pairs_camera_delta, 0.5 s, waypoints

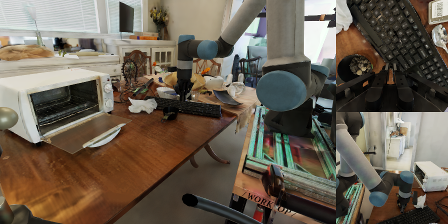R 78 -72 887, -2 91 41, 78 -24 58, 7. Camera 374, 4 -91 -41

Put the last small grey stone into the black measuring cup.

position x=-63 y=+34 z=-63 rotation rx=+0.1 ry=-0.4 rz=+0.8 grip=-7
